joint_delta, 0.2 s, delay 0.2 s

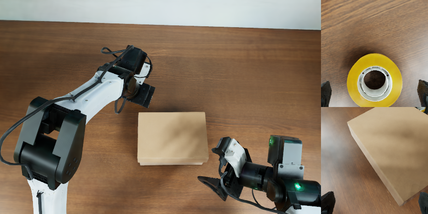R joints -4 53 30 -41 -51 -47, 197 -129 141, 31 76 -57, 86 -48 -16, 86. L joints -21 123 87 -34 0 0, 448 80 29, 30 -12 -95, -35 -94 1, 84. Camera 58 6 811, 40 -1 -91, 3 -100 2

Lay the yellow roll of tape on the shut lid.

R407549595384447394497 L502521500532502502501
